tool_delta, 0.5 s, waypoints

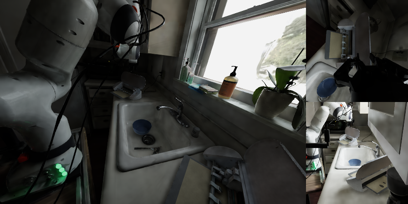R -179 150 998, -7 80 60, 57 -46 68, 46. Camera 441, 5 42 91, 99 -11 0

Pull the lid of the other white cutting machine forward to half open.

R491521516500500500508
